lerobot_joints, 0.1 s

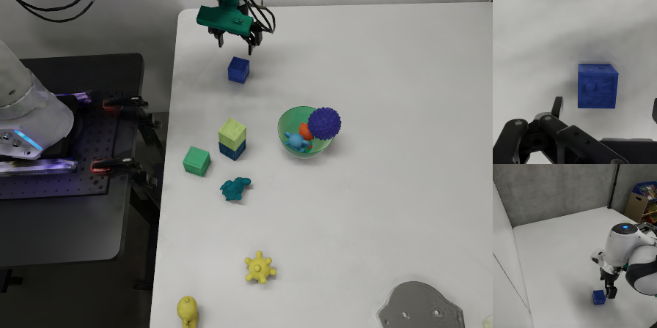R joints 20 32 8 -127 -12 158 -28, 475 260 125, 1 0 -100, -91 40 0, 88. Camera 461 -462 789, 3 46 -89, 100 -6 0
{"j1.pos": 19.6, "j2.pos": 31.8, "j3.pos": 7.7, "j4.pos": -127.1, "j5.pos": -11.6, "j6.pos": 158.5, "j7.pos": -28.4, "grip.pos": 100}

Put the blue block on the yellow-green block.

{"j1.pos": 21.8, "j2.pos": 37.8, "j3.pos": 6.6, "j4.pos": -121.8, "j5.pos": -12.4, "j6.pos": 158.5, "j7.pos": -26.2, "grip.pos": 100}
